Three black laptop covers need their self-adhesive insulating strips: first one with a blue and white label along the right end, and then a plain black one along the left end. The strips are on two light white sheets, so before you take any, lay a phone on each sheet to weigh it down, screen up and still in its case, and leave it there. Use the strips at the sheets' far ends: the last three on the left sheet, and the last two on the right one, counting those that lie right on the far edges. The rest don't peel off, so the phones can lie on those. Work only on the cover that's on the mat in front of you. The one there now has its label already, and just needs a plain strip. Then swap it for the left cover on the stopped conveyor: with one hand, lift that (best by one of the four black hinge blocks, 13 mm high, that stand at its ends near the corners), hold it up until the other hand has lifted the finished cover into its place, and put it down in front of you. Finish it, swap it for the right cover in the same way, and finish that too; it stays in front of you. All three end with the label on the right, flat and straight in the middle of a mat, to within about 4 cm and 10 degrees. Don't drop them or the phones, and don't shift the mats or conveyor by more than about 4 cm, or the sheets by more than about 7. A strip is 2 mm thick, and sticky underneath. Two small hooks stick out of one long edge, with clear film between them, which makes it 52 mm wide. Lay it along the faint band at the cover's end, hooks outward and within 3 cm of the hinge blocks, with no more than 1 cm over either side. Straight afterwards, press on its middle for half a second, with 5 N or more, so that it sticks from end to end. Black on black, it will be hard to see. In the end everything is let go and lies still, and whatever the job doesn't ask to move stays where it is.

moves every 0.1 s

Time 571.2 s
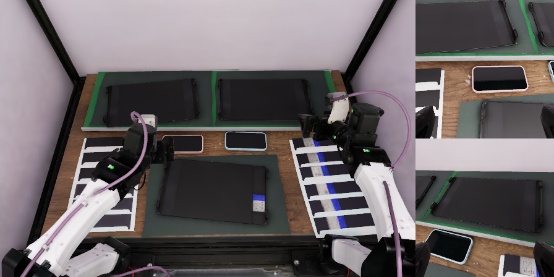C557 R574680385468545583595518526089 L458687368510562578599491495089

R496503501499496498500 L501502503499504501500
R493507502498493495500 L503505505498508503500
R483515506495483489500 L506511512496518507500
R474520509493473484500 L509516518494528510500
R465521512493464479500 L514518525493538513500
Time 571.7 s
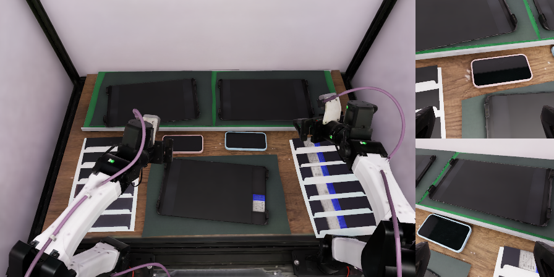C557 R572688387463556574592513537089 L458694370515570570598496482089

R457521512493457477500 L520514529494546514500
R455523509493453475500 L526506531495552513500
R456525506492452475500 L526505528496554513500
R459527503491453476500 L524507524495553512500
R460527500491454477500 L522510519494551512500
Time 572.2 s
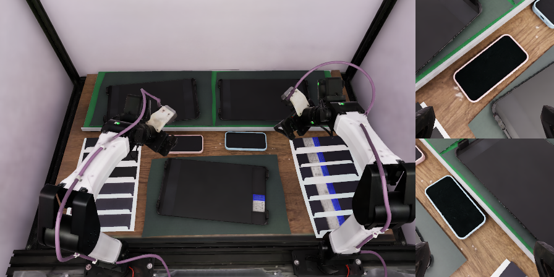C557 R556699394450576542563498578089 L463703382535582545575505434089

R464526498490456478500 L519512516494549512500
R468526497490459477500 L517512514493547511500
R473527496490463478500 L513513511493544511500
R476528494491466479500 L511512509492541510500
R481532491491472483500 L509514505492537509500
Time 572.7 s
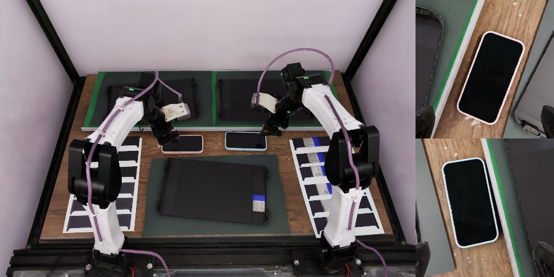C557 R543711399458590512521497598089 L468710392538591519533506406089

R484535490493478486500 L510515503491535508500
R490530490495486491500 L512522498492528506500
R493524493497491494500 L512527496493523505500
R496511497499495497500 L512526491495516503500
R497505498500497499500 L512520493497511502500
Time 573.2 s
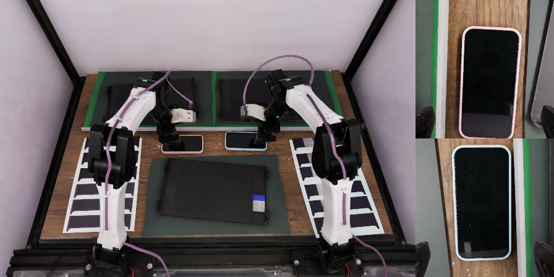C557 R539720397466594501507501600089 L471721394534594500506498400089

R498504498 L508509497499506501500
R498503497 L504503499500504500500
R498503497 L502503499
R498502497 L502503499
R498502497 L502503498
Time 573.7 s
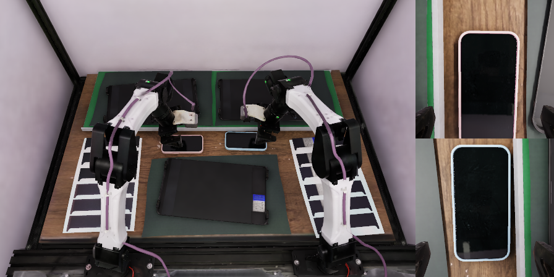C557 R539721397466594502506500600089 L472721394534594500503499400089

R498502497 L502502498
R499502497 L501502498
R499502498 L501501498
R500502498 L501500499
R501502498 L501498499
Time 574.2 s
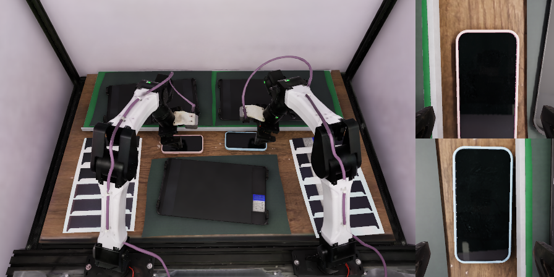C557 R539721396466594501504500600089 L472723394534594499501498400089

R501501498 L501498500
L501497500
L501497501
L501497501
L501498501
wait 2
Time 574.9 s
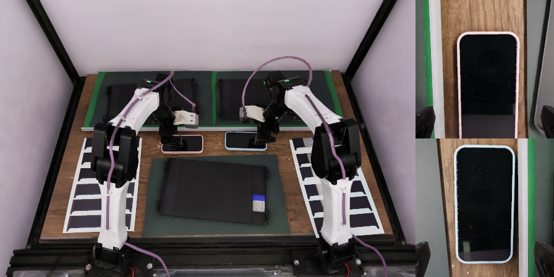C557 R539722396466594500504501600089 L473722394534594499501499400089

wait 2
R499503501 L499504499
R498506501 L498507499
R497513501500499500500 L497514499
R496518503 L496521498
R495519505 L496524498
R495517507 L496524499
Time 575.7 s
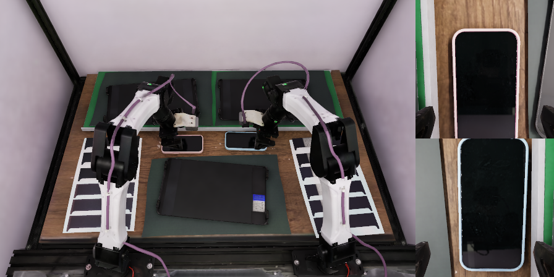C557 R539727394467594497504505600089 L472725393534594499501498400089

R496510508504499501500 L497518500
R496504509504499501500 L497513500
R497501508504499501500 L497509499
R497500508504499501500 L497508498
R497500507504499501500 L497508498
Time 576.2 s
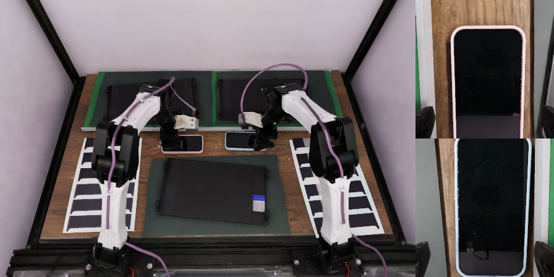C557 R538729395467594497504504600089 L472728393534594499501498400089

R497500507503500501500 L498506498
R498500505 L499503500
R498499504
R499499502
R499500501
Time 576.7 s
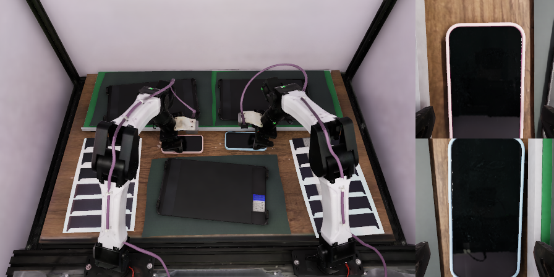C557 R538729396466594499503502600089 L472729393534594499500498400089

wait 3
R500500500 L499501500
R500502500 L499502501
R500504501 L500504501
R500506500 L500506501
R500507500 L501507501
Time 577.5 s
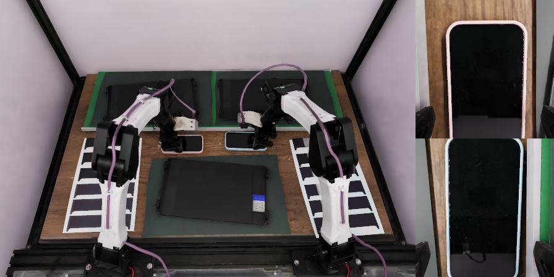C557 R538729396466594500503501600089 L472730393534594499501498400089

R500508499 L501508501
R500509499 L501508501
R501510498 L501508501
R501511497 L501508501
R501513496 L501508501
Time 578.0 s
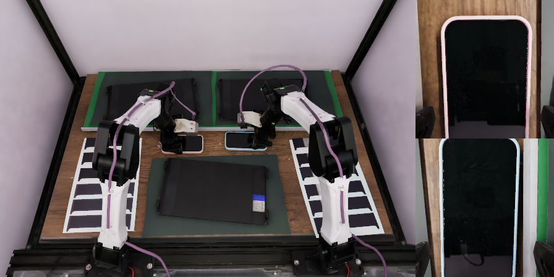C557 R537730397465594501503500600089 L472733393534594498501498400089

R502515495 L501508501
R502517495 L501508501
R501519495 L501508501
R501522495 L501508501
R502524495 L501508501
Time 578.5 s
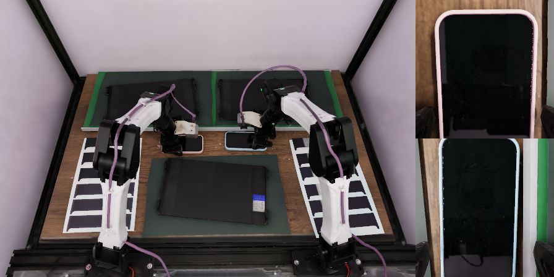C557 R537730397465594502503499600089 L472736393534594498501498400089

R502525495 L501508501
R502527495497500499500 L501508501
R502527495497500499500 L501507501
R502528495497500499500 L501507500
R502528495496500498500 L500507500
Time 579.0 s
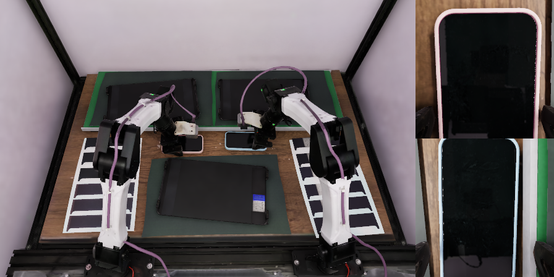C557 R537730397465594503503498600089 L472736393534594499501498400089

R502528495496500498500 L500507500
R502527495496500498500 L500507500
R502527495496500498500 L500507500
R502527495496500498500 L500507500
R502527495496500498500 L500507500
R502528495496500498500 L500507500
R502527495496500498500 L500507500
R502525495496500498500 L500507500
R501523496496500498500 L500507500
R501516497496500498500 L500507500
R501510497496500498500 L500507500
R500503498496500498500 L500507500
R500497498496500498500 L500507500
R500494497496500498500 L500507500
R500492496 L500507500
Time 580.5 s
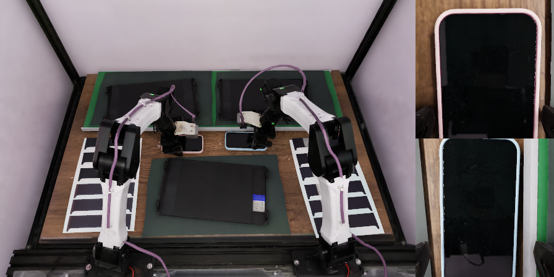C557 R537730397466594501503500600089 L472736393535594499501498400088

R501494495 L500507500
R501496494 L500507500
R501499495 L500507500
R502502495 L500507500
R502505495 L500507500
R502508495 L500507500
R502511495 L500508500
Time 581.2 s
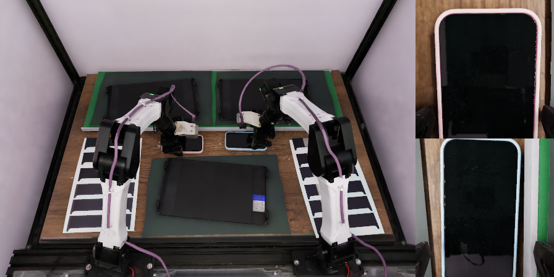C557 R537730397466594501503500600088 L472736393535594499501498400088

R502515493 L500507500
R502517493 L500507500
R502521493 L500507500
R502523493497500499500 L500508500
R502526493497500499500 L500507500
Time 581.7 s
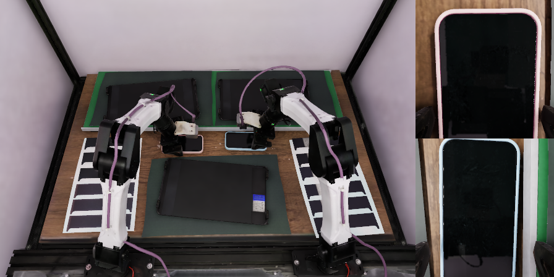C557 R537730397465594503503498600088 L472736393535594499501498400088

R502527493497500499500 L500507500
R502528493496501498500 L500507500
R502528493495501498500 L500507500
R503527493495501498500 L500507500
R502527493495500498500 L500507500
R502527493495500498500 L500507500
R502527493495500498500 L500507500
R502527493495501498500 L500508500
R502527493495501498500 L500507500
R502527493495501498500 L500507500
R503525493495500498500 L500508500
R503522493495500498500 L500507500
R503516492495500498500 L500507500
R503510491495501498500 L500507500
R503506491495501498500 L500508500
R504502490495501498500 L500507500
R504504490495500498500 L500507500
R504505490495500498500 L500507500
R503506491496500498500 L500507500
R503507491496501498500 L500507500
R504507491495501498500 L500507500
R504507490495501498500 L500507500
R504507490495500498500 L500507500
R504507490495500498500 L500507500
R504507490495500498500 L500507500
R504507490495501498500 L500507500
R504507490495501498500 L500507500
R504507490495501498500 L500507500
R504505491495500498500 L500507500
R503502491495500498500 L500507500
R503498492496500498500 L500507500
R503495492496501498500 L500507500
R503493492496501498500 L500507500
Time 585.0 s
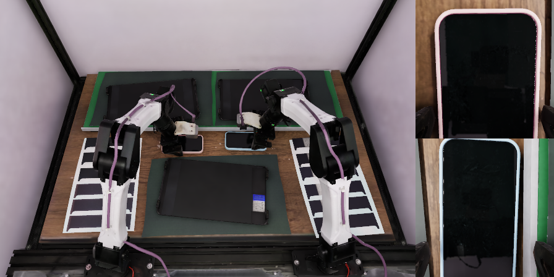C557 R537731397465594503503497600088 L472736393535594499501498400088

R503491492496501498500 L500507500
R503491493497500499500 L500507500
R502492495 L500507500
R502492497 L500507500
R501491501 L500507500
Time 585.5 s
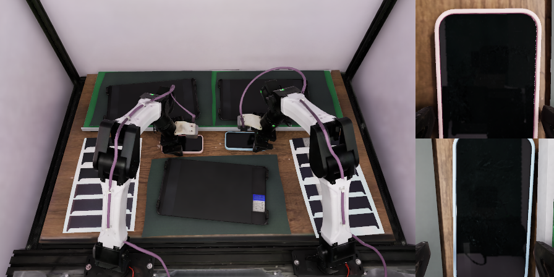C557 R538731394466594499503502600088 L472736393535594499501498400088

R500491502 L500507500
R500491502 L500507500
R500491503 L500507500
R500492504 L500507500
R500492504 L500507500
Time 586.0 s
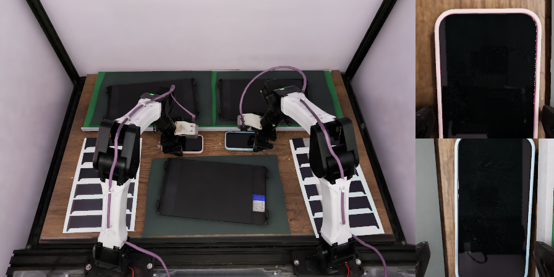C557 R538730394466594499503502600088 L472736393535594499501498400088

R500494503 L500507500
R500496501 L500507500
R500497501 L500507500
R500497501 L500507500
R500497501 L500507500
R500497501 L500507500
R500497501 L500507500
R501497500 L500507500
R501497500 L500507500
R500497500 L500507500
R500498500 L500507500
L500507500
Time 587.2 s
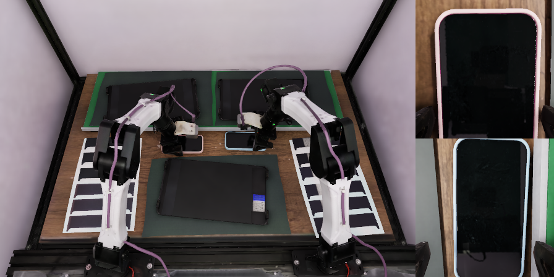C557 R537729395466594500503501600088 L472736393535594499501498400088

L500507500
L500507500
L500507500
L500507500
R500502500 L500507500
R500503500 L500507500
R500505500 L500507500
R500508500 L500507500
R501510500 L500507500
R501513500 L500507500
R501515499 L500507500
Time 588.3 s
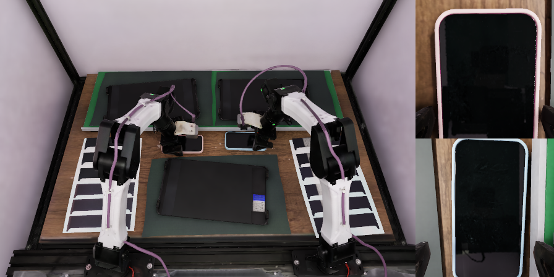C557 R537729395466594500503500600088 L472736393535594499501498400088

R500515499 L500507500
R500514499 L500507500
R500513500 L500507500
R501513499 L500507500
R501512499 L500507500
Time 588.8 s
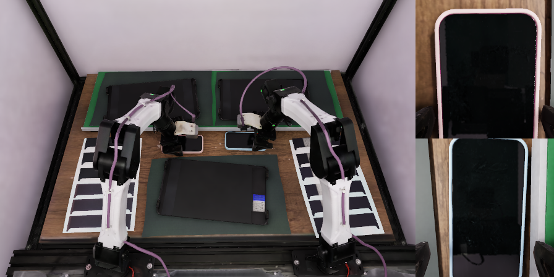C557 R537730395466594501503499600088 L472736393535594499501498400088

R501512498 L500507500
R500512497 L500507500
R500512497 L500507500
R501511498 L500507500
R501509499 L500507500
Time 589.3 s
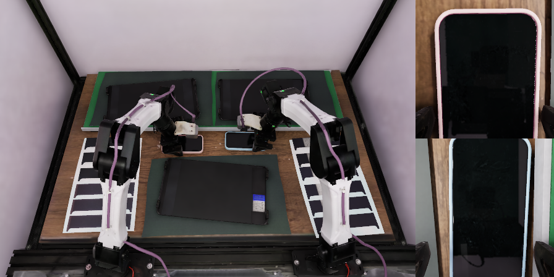C557 R537731395466594501503500600088 L472736393535594499501498400088

R500508499 L500508500
R500508499 L500508500
R500507498 L500507500
R501505498 L500507500
R500502499 L500507500
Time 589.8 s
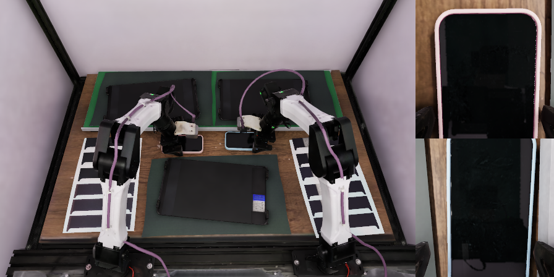C557 R537733395466594500503501600088 L472736393535594499501498400088

L500507500
L500507500
L500507500
L500507500
L500507500
R500500502 L500507500
R500500503 L500507500
R500502503 L500507500
R499503504 L500507500
R499504504 L500507500
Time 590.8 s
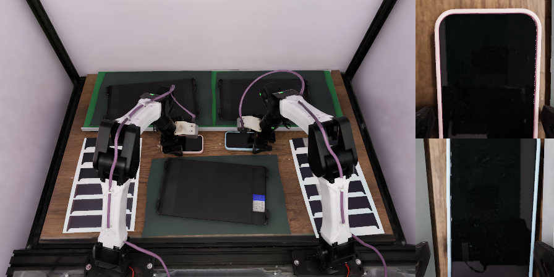C557 R538734395466594499503502600088 L472736393535594499501498400088

R499507503 L500507500
R499509503 L500507500
R499512503 L500507500
R499513502 L500507500
R499513502 L500507500
R499513502 L500508500
R500513502 L500507500
R500513502 L500507500
R500513502 L500507500
R499513502 L500507500
R499513502 L500507500
R499513502 L500507500
R499513502 L500507500
R500513501 L500507500
R500513501 L500507500
R500513499 L500507500
R499513497 L500507500
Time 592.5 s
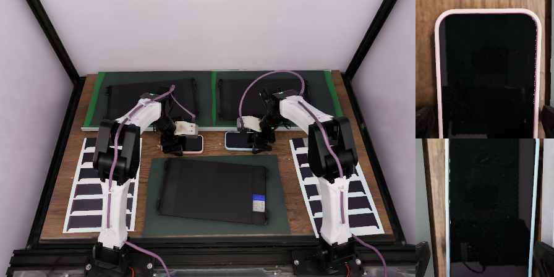C557 R537734395466594500503501600088 L472736393535594499501498400088

R499513495 L500507500
R500512494 L500507500
R501512494 L500507500
R501512493 L500507500
R501512493 L500508500
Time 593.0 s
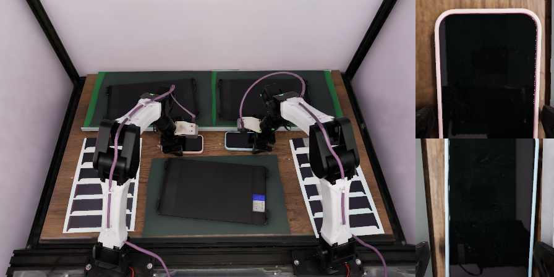C557 R537734395465594502503499600088 L472736393535594499501498400088

R501512493497500499500 L500507500
R501511493497500499500 L500507500
R501511493497500499500 L500507500
R501511493497500499500 L500507500
R501511493497500499500 L500507500
R501511493497501499500 L500507500
R501511493497500499500 L500507500
R501510494497500499500 L500507500
R501508495497500499500 L500507500
R501504497497500499500 L500507500
R502500498497500499500 L500507500
R502498501499500499500 L500507500
R501496504501501499500 L500508500
R501496506504500499500 L500507500
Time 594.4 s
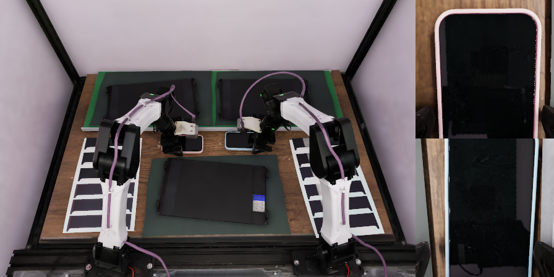C557 R537734395465594502503499600088 L472736393535594499501498400088

R501496508507500499500 L500507500
R501497509508500499500 L500507500
R501497509509501499500 L500507500
R501496509508501499500 L500507500
R501496509507501499500 L500507500
R501495509506500499500 L500507500
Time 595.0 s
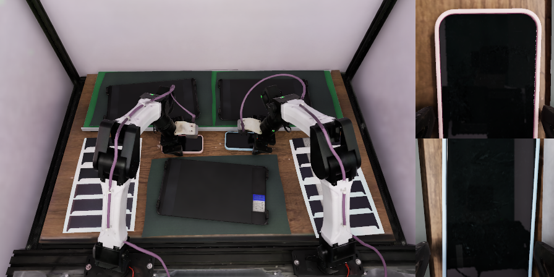C557 R538735395465594505503496600088 L472736393535594499501498400088

R500494509506500499500 L500507500
R500493509506500500500 L500507500
R500493509506500500500 L500507500
R500493509505500500500 L500507500
R499493509505500500500 L500507500
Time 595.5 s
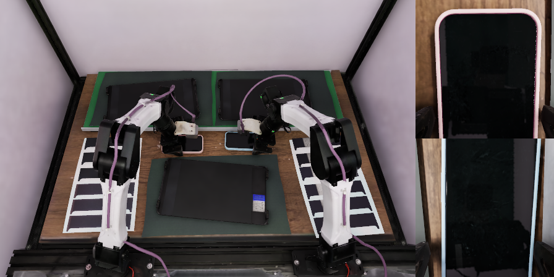C557 R538735395466594506502495600088 L472736393535594499501498400088

R499493508505501500500 L500507500
R499493508504501501500 L500507500
R499493508504500501500 L500507500
R498494507503500502500 L500507500
R497494506503500502500 L500507500
R497494506503500502500 L500507500
R497495506503500502500 L500507500
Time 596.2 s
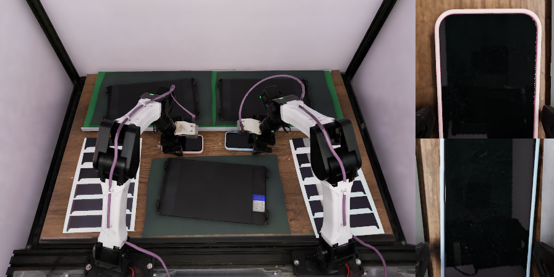C557 R538735395467594507502493600088 L472736393535594499501498400088

R497496506503500502500 L500507500
R498500505502500502500 L500507500
R498503505 L500507500
R498506504 L500507500
R499509504 L500507500
R499511503 L500507500
R499513502499500501500 L500507500
